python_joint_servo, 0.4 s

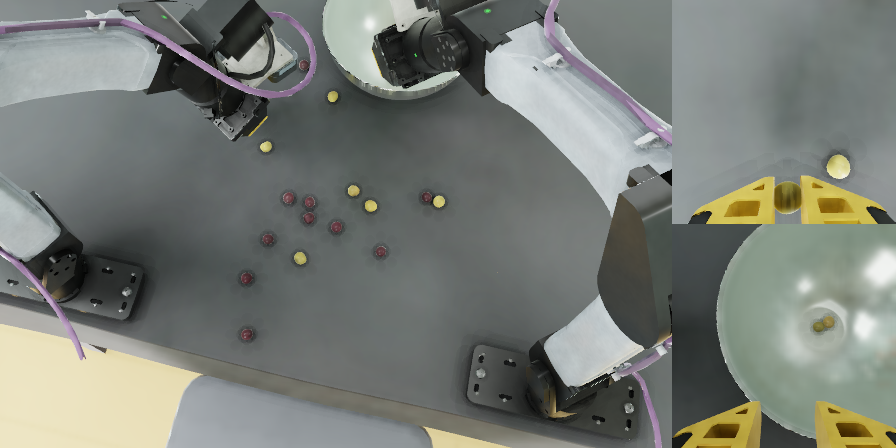R joints 39 94 73 -36 0 -1, 329 -48 155, 44 35 -83, 63 -78 1, 23. L joints -34 88 48 -32 0 0, 261 136 47, 27 -18 -95, -56 -83 0, 9. Camera -157 -78 858, 34 7 -94, 23 -97 0
right.servo_j([0.675, 1.632, 1.281, -0.625, -0.001, -0.012])
right.gripper.move(0.023)
left.servo_j([-0.585, 1.531, 0.842, -0.552, 0.006, 0.003])
left.gripper.move(0.009)

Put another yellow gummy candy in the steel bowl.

right.servo_j([0.851, 1.345, 0.954, -0.584, 0.005, 0.000])
right.gripper.move(0.024)
left.servo_j([-0.621, 1.652, 1.247, -0.645, -0.001, -0.003])
left.gripper.move(0.004)
